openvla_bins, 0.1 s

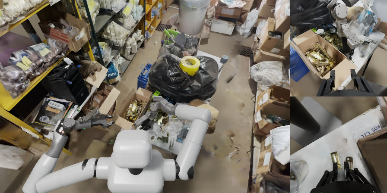R -14 252 1248, -37 74 57, -65 -64 40, 15. L -213 150 1039, 84 -5 54, 37 78 -51, 35. Camera 1199, 2 -55 -84

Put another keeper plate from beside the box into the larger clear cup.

127 129 129 128 128 128 55 128 128 128 128 128 128 127
